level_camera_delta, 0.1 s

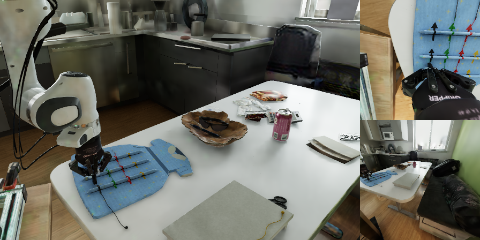R -271 550 701, 0 100 1, 86 -1 50, 1. Camera 572, 0 44 90, 100 0 0

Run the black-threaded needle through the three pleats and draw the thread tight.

R497503512499504501499
